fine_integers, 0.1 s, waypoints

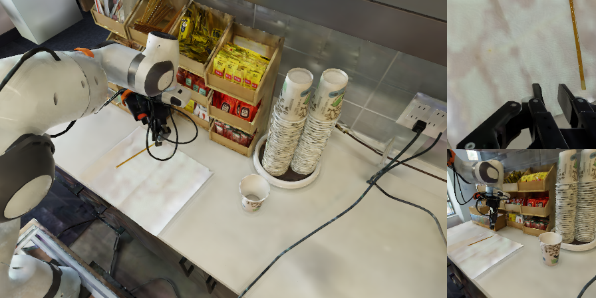R 502 20 94, -32 2 -95, 39 91 -11, 26. Camera 170 -472 836, 47 32 -82, 57 -83 0
50193,2036,9437,-5955,-27515,673,2568

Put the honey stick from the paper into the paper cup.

50379,5558,8152,-4800,-26809,-205,2635
